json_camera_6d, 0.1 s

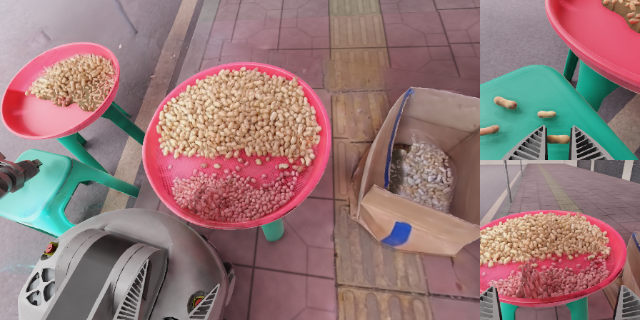R -99 199 413, 32 -63 71, 95 19 -26, 119. L -756 22 910, -36 -15 92, 75 -63 19, 24. Camera 1054, -14 -46 -88
{"right": {"position": [-0.099, 0.199, 0.413], "rotation": [-0.028, -0.756, -0.654, 0.947, 0.190, -0.260], "gripper": 0.119}, "left": {"position": [-0.756, 0.022, 0.910], "rotation": [-0.555, -0.759, -0.341, 0.751, -0.633, 0.187], "gripper": 0.024}}

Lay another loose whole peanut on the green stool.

{"right": {"position": [-0.099, 0.199, 0.413], "rotation": [-0.028, -0.756, -0.654, 0.947, 0.190, -0.260], "gripper": 0.119}, "left": {"position": [-0.774, 0.044, 0.910], "rotation": [-0.574, -0.745, -0.340, 0.718, -0.658, 0.227], "gripper": 0.021}}
